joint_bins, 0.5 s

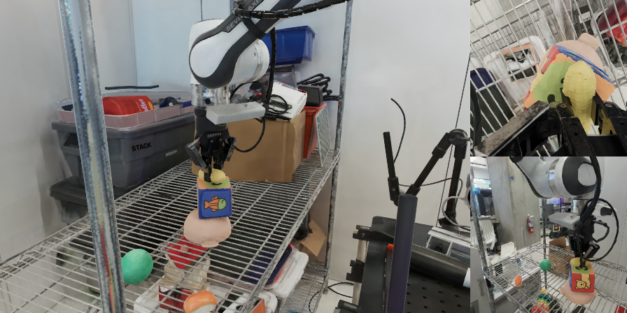R joints -2 44 -6 -86 7 128 13, 704 -84 155, -2 2 -100, 40 92 1, 24. Camera 305 617 469, 41 -85 -31, -90 -44 0

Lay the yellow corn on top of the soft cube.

128 128 128 129 127 127 128 173
